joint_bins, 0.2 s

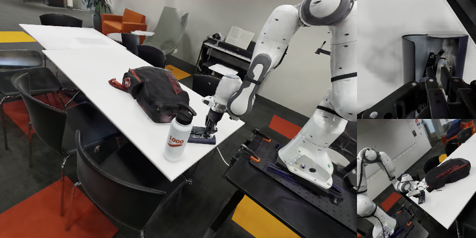R joints 8 33 0 -147 -2 181 -38, 404 67 40, 0 1 -100, -72 69 1, 11. Camera 176 840 624, 40 -72 -57, -76 -61 23

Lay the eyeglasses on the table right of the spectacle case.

169 129 103 113 140 161 134 1
